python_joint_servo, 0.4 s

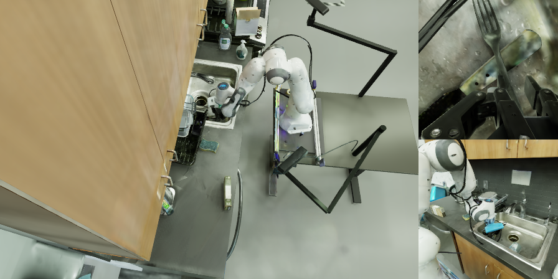R joints 5 24 -5 -140 24 166 -75, 480 -28 39, 5 5 -100, -78 63 -1, 29. Camera 508 1063 1856, 1 -45 -89, -100 -4 1
arm.servo_j([0.080, 0.417, -0.095, -2.451, 0.416, 2.904, -1.309])
arm.gripper.move(0.029)

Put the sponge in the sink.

arm.servo_j([0.093, 0.409, -0.105, -2.458, 0.410, 2.901, -1.300])
arm.gripper.move(0.028)
